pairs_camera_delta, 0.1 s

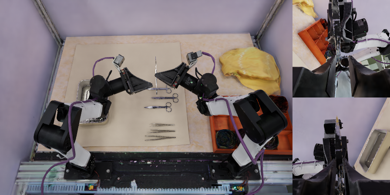R 52 -91 863, -85 -52 10, 6 9 99, 11. L 7 -53 852, 94 -34 0, -2 -7 -100, 21. Camera 960, -3 -48 -88

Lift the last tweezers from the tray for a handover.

R: position x=+10 y=-14 z=+39 rotation rx=+5.8 ry=+14.8 rz=-5.8 grip=-11 | L: position x=-59 y=-20 z=+30 rotation rx=-3.0 ry=-10.5 rz=-6.7 grip=-1
